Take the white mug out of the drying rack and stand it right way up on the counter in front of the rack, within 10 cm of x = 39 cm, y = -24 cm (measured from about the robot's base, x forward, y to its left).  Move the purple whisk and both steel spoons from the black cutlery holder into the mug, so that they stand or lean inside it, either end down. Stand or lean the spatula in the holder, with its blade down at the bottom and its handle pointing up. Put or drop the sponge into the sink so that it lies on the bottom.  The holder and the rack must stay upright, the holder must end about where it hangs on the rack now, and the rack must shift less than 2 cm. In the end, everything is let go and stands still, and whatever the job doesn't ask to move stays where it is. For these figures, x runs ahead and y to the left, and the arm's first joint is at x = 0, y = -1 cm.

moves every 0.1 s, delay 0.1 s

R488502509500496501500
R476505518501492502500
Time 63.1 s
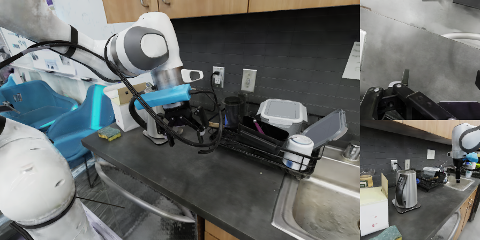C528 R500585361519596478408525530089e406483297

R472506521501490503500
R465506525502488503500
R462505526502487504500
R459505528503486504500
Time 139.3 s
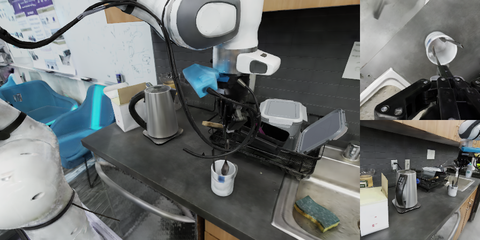C528 R527573353499600502483498599002e418478310

R504529501505498503498
R504525501505499503498
R504522501504499503498
R504518501504499503498
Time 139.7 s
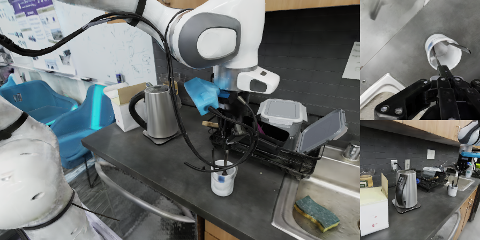C528 R527581353497600504483496598002e420478311

R504515502504499502498
R505513502504499502498
R504513502504499502498
R504512501503498502498
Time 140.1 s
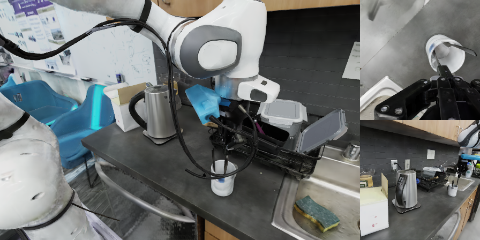C528 R527585353497600505483495598002e422478312

R504513501503498502498
R504510502503499502498
R504507502503499502536
R504505503503499502536
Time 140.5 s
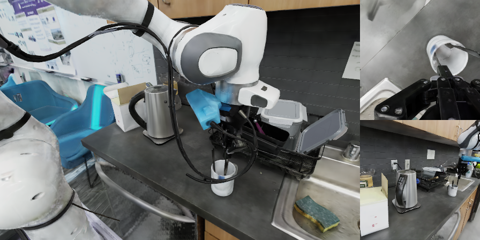C528 R527588352497600505483495598004e423478313

R504503503503499502533
R504503503503499502523
R504503503503499502514
R504502502503499501500
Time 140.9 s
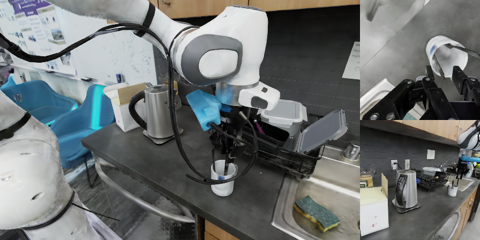C528 R527588352496600506483494598036e424478313

R504501502
R503500502
R502499502
R501498502
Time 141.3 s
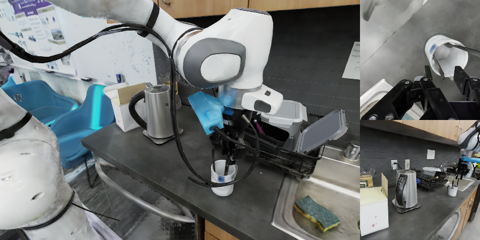C528 R528589352495600508482491598038e425478313

hold
hold
hold
hold
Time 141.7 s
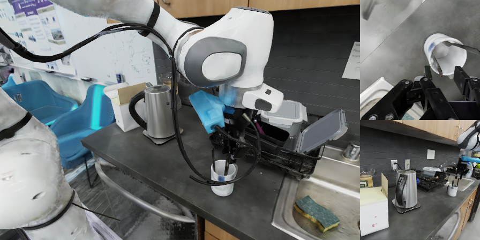C528 R528589353495600508482491598038e425478313

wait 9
R499483500
R499465499
R494454488499504495500
R489449476499508489500
R496462486498512484500
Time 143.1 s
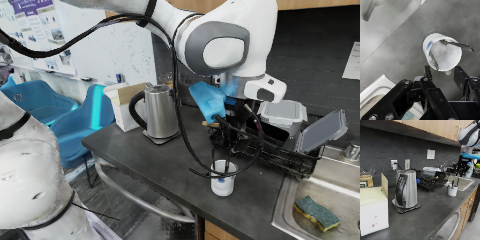C528 R528581352496600509483491598038e422478312

R503475500497514480500
R513489519497514479500
R521499531496513480500
R525504533496512483500
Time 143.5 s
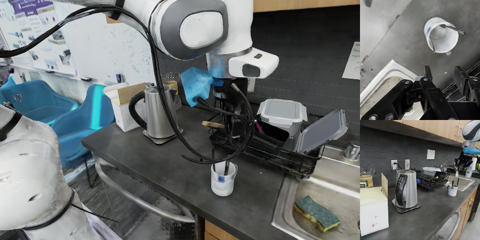C528 R530572353513599508494493600038e412479308

R529505533496512483500
R533505533497512483500
R533505533497511484500
R534505535497511484500
